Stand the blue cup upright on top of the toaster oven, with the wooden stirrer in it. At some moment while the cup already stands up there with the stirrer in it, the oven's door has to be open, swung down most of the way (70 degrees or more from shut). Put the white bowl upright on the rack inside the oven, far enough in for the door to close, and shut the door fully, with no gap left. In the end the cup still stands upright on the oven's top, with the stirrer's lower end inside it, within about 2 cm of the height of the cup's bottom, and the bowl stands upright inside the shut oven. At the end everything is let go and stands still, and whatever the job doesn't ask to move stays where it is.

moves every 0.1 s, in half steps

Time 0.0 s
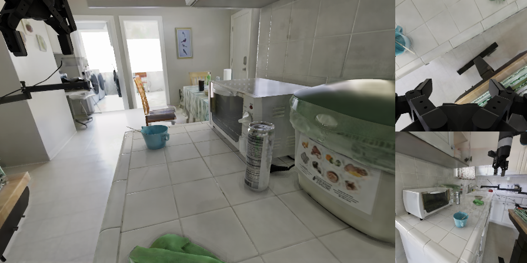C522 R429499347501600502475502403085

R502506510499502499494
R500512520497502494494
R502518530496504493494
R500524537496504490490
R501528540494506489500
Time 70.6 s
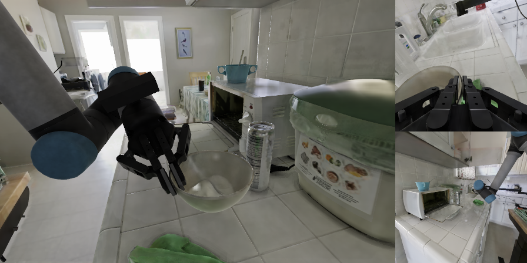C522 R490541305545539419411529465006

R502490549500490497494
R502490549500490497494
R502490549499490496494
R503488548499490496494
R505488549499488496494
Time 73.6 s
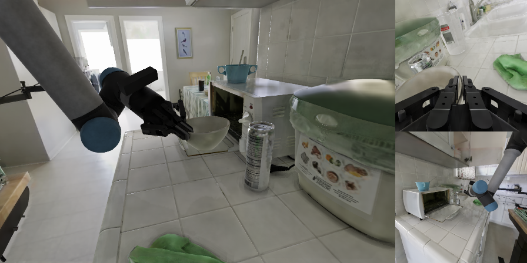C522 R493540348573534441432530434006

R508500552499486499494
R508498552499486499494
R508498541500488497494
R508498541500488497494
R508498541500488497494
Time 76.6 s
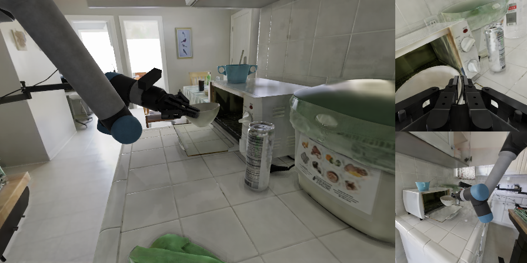C522 R497541390592530474465530411006

R506500534501490499494
R506500531501492499494
R505500530501492499494
R505498527500492497494
R506498525499494499494
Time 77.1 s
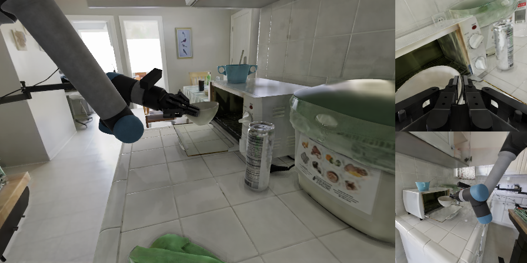C522 R498541395593530479470530410006

R506498523499494499494
R505498521
R504498518500494500494
R503498517
R504498515
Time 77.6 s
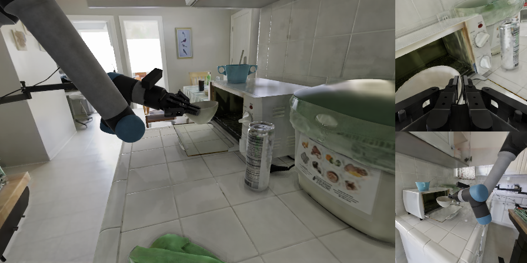C522 R498541397594530481472529409006

R504498513
R504498513501496499494
R504498513
R503500511
R503498511
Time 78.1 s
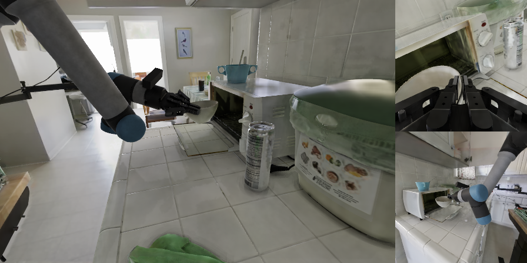C522 R498541399594530483474530408006

R503498511499498499494
R504498510
R504498510499496499494
R504498510
R504498510
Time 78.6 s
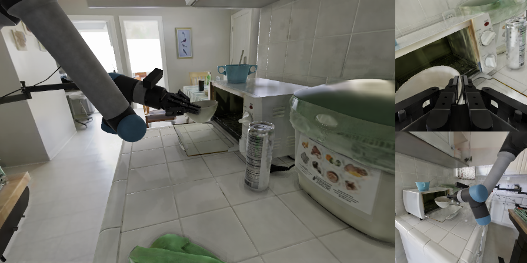C522 R498541400594530484475529408006

R504498510
R503498508
R503498506
R503498506
R503498503
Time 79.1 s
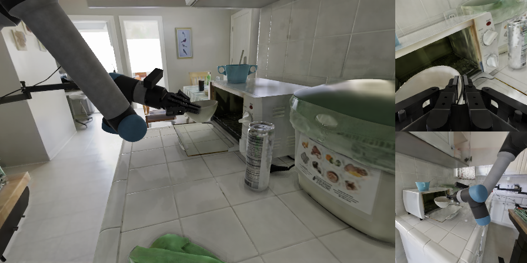C522 R498541401594529484475529408006

hold
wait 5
R511502503
R523502505
R534502508
R541502509
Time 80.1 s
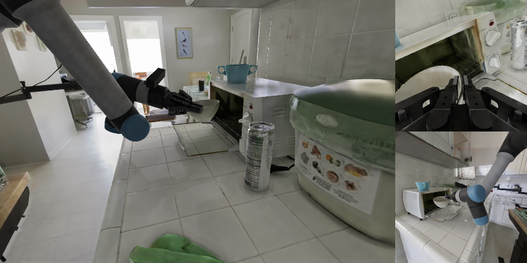C522 R500541402594529484476529408006

R547502509
R544504509
R547504509
R547504509
R548504511
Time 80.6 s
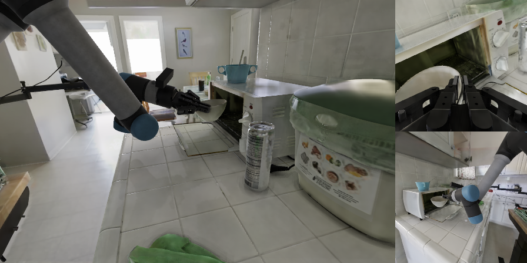C522 R507541404594529484476529408006

R550504509
R550504509
R545504508
R545504508
R545504508
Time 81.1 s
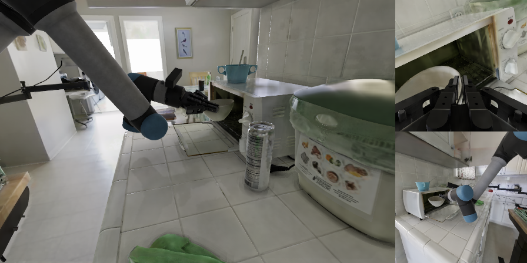C522 R514541406594529484476529408006

R547504509
R550506509
R548506511
R547506509
R545506508
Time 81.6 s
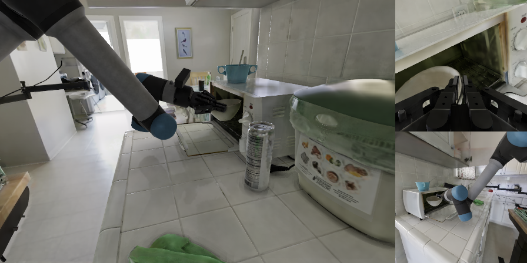C522 R521542408594529484476529408006

R543506508
R541506507
R538506507
R534506505
R530506504
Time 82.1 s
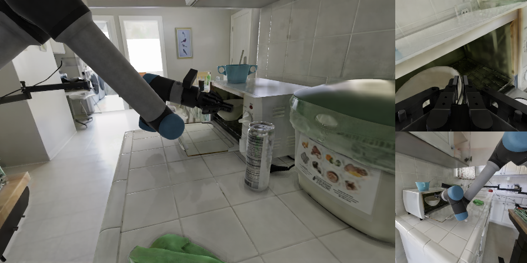C522 R526543409594529484476529408006

R527504504
R525504502
R523504503
R521504501
R518504501
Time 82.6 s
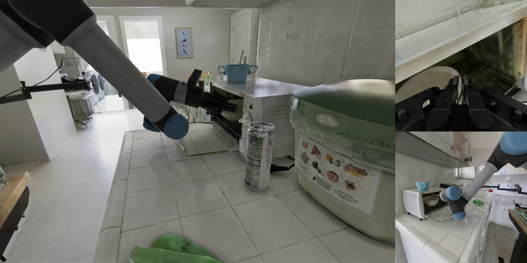C522 R530543410594529484476529408006

R518502501
R517502500
R516502501
R514502500
R513502498
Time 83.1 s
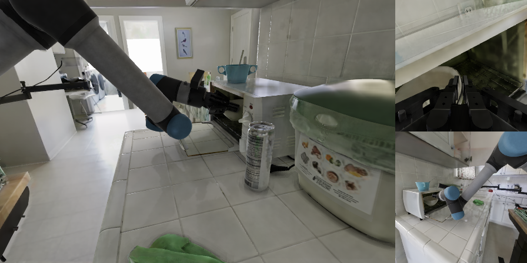C522 R532543411594529484476529408006

R510502498
R510502498
R510504498
R510504498
R510506498
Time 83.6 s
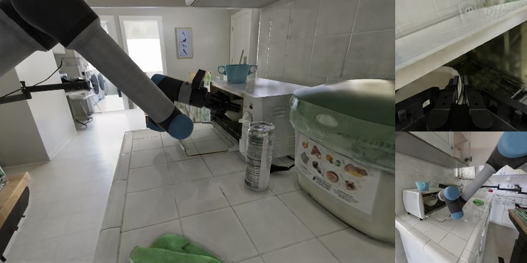C522 R533544411594529484476529408006

R510506498
R510506498
R510506498
R510504498
R508504500
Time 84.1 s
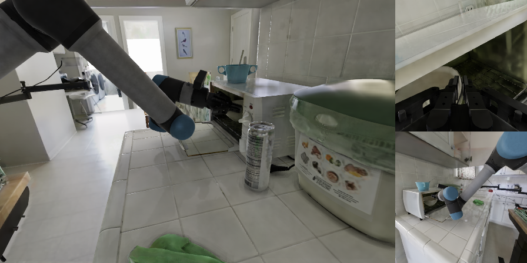C522 R534544412594529484476529408006

R507504498
R506504497
R504504496
R503504497
R503504497
R503504497
R501504499
hold
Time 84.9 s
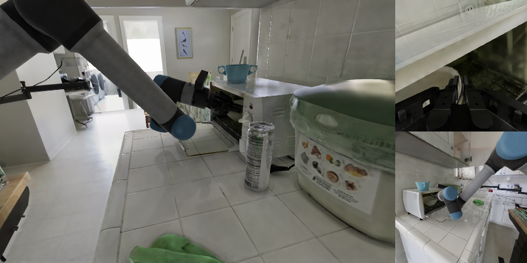C522 R535544411594529484476529408006

hold
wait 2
R499502501500498500525
R499502501500498500525
R499502501500498500525
R497502500500500500525
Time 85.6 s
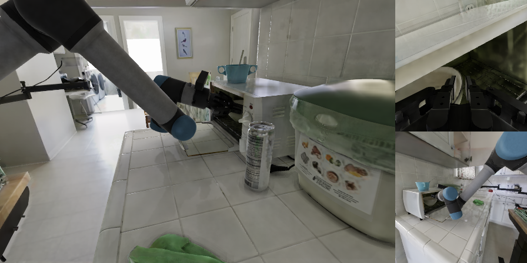C522 R535545411594529485476529407015

R497500500500500500516
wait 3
R500496500
R500496500
R500496500
R499496501
R500496503
R492494509
R482490516
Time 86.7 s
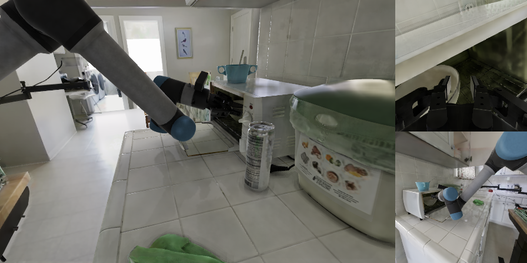C522 R535545411594529485476529407031

R473488522
R472488520
R468486522
R465482519
R462480519
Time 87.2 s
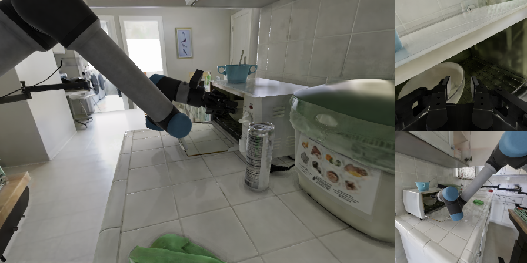C522 R531544414594529485476529407031

R459478516
R459476516
R465480513
R465480513
R463480512
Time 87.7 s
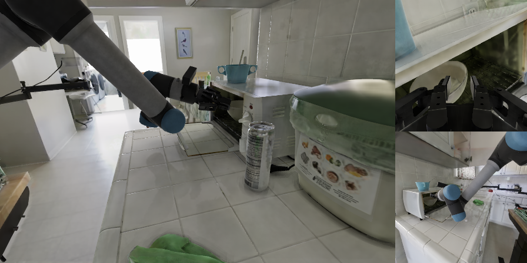C522 R525541416594529485476529407031

R461478512
R458478512500498500500
R455478512
R458478512
R456486510497494503494
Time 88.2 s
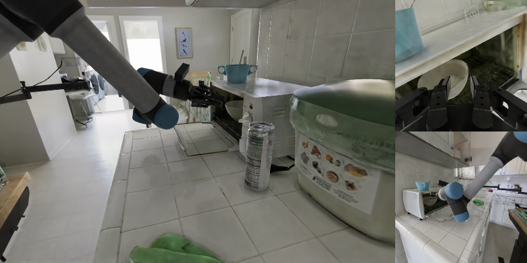C522 R519538418594529485476529407031

R455492509496492504494
R453498508494490506494
R452502506493488507490
R452506506494488509500
R452506506494488509500
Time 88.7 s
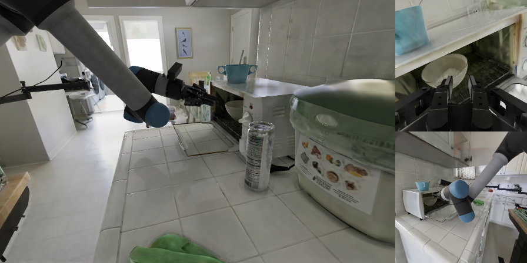C522 R512538419594532489480526406024

R455506506494488509500
R455508506493488507500
R455512506493486507500
R455514506493486507500
R455514506492484509500
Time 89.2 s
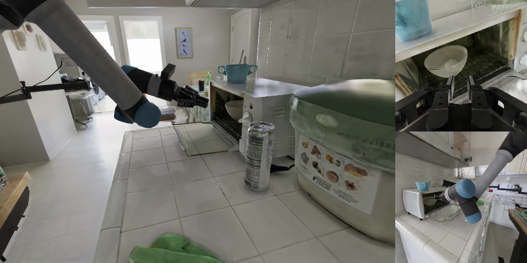C522 R505540420593535494485522404021

R453516505492484509500
R453516505492484509500
R459514505493486507500
R459514505493486507493
R459514505494486509493
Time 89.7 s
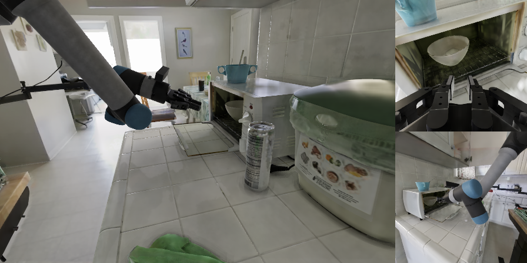C522 R498543420592539499491518402021

R456514505494486509493
R456516505493486510490
R455516506492486509500
R453518505492486509500
R453518505492486509500
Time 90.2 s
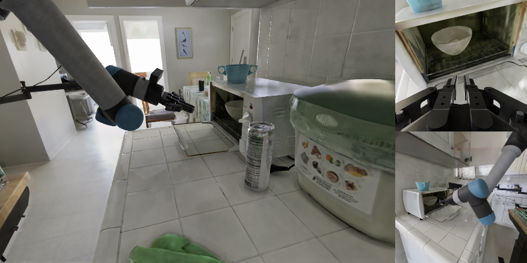C522 R492546421590544504497514401012

R465514505493488507500
R465514505494488506500
R465516505494488506500
R462518505493486507500
R459520505493486507500
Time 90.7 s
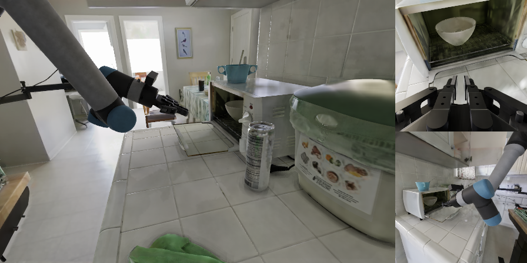C522 R486549421588547508503510401011

R456522505494486509500
R456522505494486509500
R459522505494486509500
R459522505493486507493
R459524505493486507493
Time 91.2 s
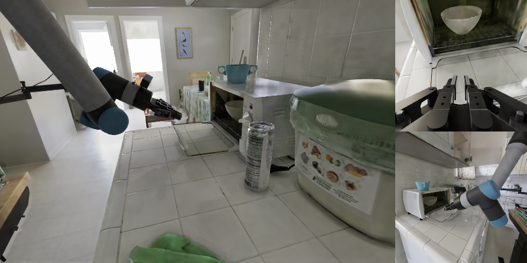C522 R481552421585551512509508401011

R459524505493486507493
R459526505493486507490
R459526505493488507500
R462524505493488507500
R465522505493488507500
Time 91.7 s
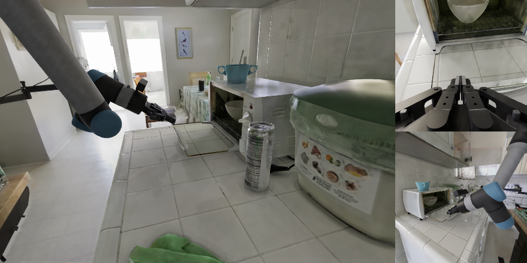C522 R474556422582555515516504401002

R472516503494490506500
R476516502496492504500
R477516503496492504500
R480518503496494504499
R480518503497494503499
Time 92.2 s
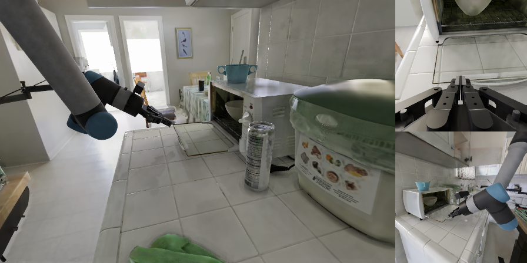C522 R470559422580557517520502402002

R480516503499494504499
R482518502499494504499
R483518503497494503499
R484516502497494503499
R486516503497494503499
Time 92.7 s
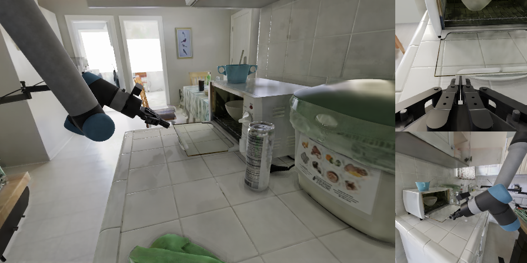C522 R468561422579559519522502403002

R487516502497496503499
R487516502497496503499
R490514502
R490514502
R490512502497496503499
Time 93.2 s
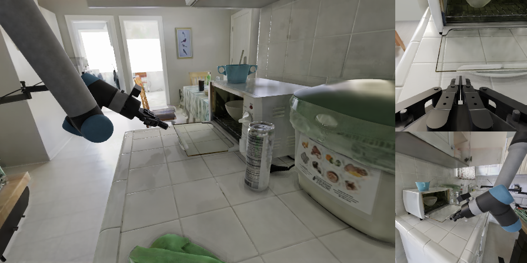C522 R466562422578560520524501403002

R490512502
R492512500
R493512502
R493512502
R493512502497496503499
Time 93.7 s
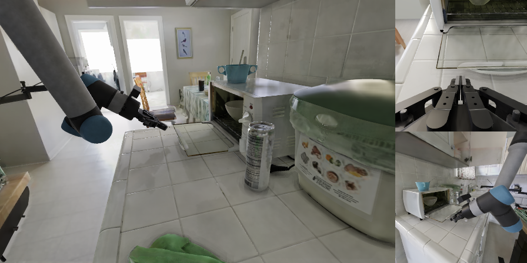C522 R466563422577560520525501403002

R493512502
R492512500
R492512500
R492512500
R493510502
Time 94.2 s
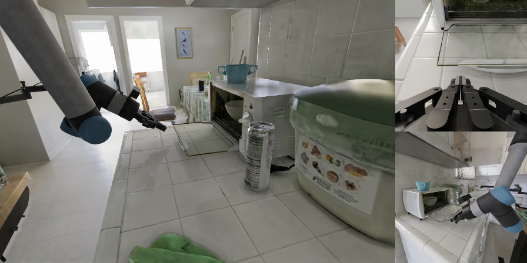C522 R465564422577561521526500403002

R496510501
R496508501
R497506500
R497506500
R499506501
R500504500
hold
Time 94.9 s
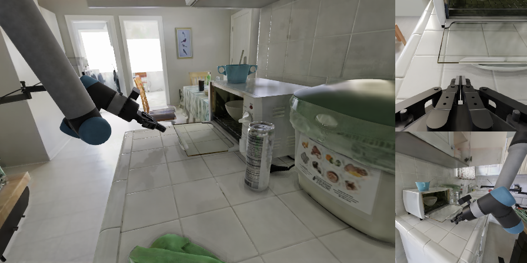C522 R464565423576561521526500403002

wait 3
R511506503
R520512505
R530518507
R537522508
R540524508
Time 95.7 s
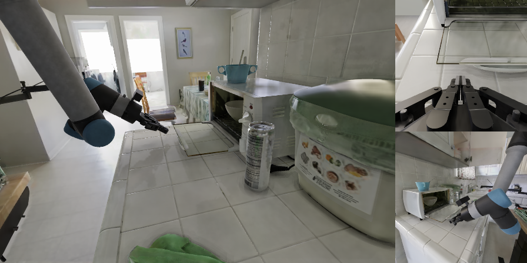C522 R467567424576561521526500404002

R533520507
R535512507
R537506508
R543500511
R538498509
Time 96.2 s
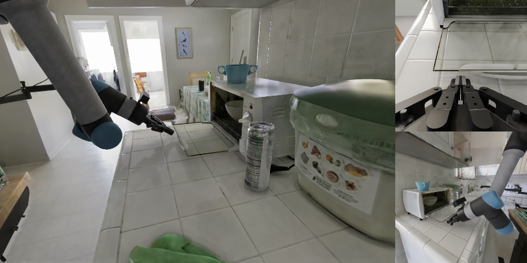C522 R472569425576561521526500404002

R530486507
R521474504
R516464501
R514452500
R511444500
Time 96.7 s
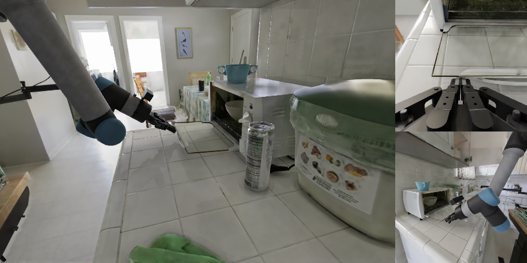C522 R474567426576562521527499404002

R511446500
R514446500
R516446501
R518444501
R520442503
